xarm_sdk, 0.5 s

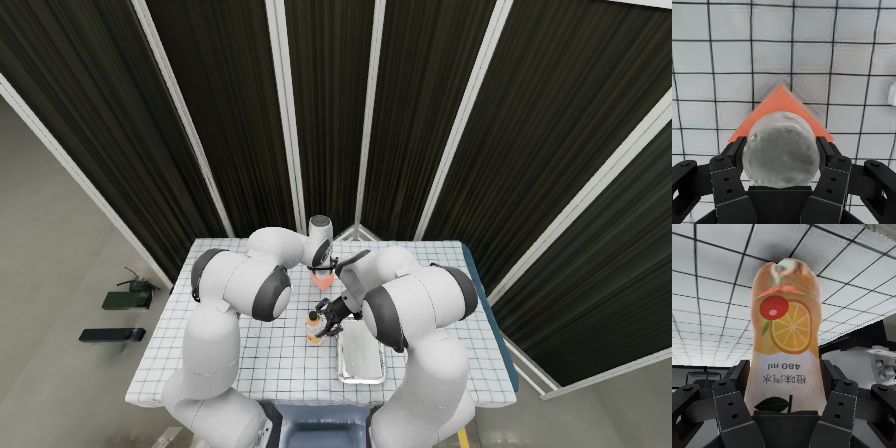R 299 35 104, -38 75 -54, -90 -44 2, 58. L 548 28 90, 0 0 -100, -6 100 0, 57. Camera -109 -39 1138, 67 1 -75, 3 -100 1
right.set_servo_cartesian([298.6, 35.4, 104.0, 177.7, 57.0, -66.1])
right.set_gripper_position(577)
left.set_servo_cartesian([547.6, 28.2, 90.4, -180.0, 0.2, -176.6])
left.set_gripper_position(570)

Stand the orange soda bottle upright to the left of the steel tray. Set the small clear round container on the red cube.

right.set_servo_cartesian([303.9, 37.5, 102.9, 179.7, 56.8, -65.2])
right.set_gripper_position(184)
left.set_servo_cartesian([547.4, 27.7, 90.4, -180.0, 0.2, -176.8])
left.set_gripper_position(173)
